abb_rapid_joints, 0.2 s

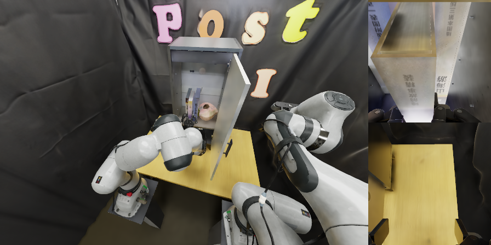R joints -7 -63 -6 -159 0 123 -10, 348 -390 572, 47 0 -88, -1 -100 -1, 89. L joints -86 47 40 -134 114 80 -8, 561 91 457, 79 8 60, -9 100 -1, 31. Camera -192 -57 1061, 70 19 -69, 25 -97 0
T_ROB_R: MoveAbsJ [-6.5,-63.1,-5.9,-158.9,0.2,123.1,-9.8], vmax, fine, tool0;
T_ROB_R: g_MoveTo 89.4;
T_ROB_L: MoveAbsJ [-85.5,46.9,40.1,-133.9,114.3,80.1,-7.8], vmax, fine, tool0;
T_ROB_L: g_MoveTo 30.9;

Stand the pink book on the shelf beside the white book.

T_ROB_R: g_MoveTo 89.5;
T_ROB_L: MoveAbsJ [-83.7,50.3,39.2,-130.8,114.1,80.3,-8.2], vmax, fine, tool0;
T_ROB_L: g_MoveTo 0.0;
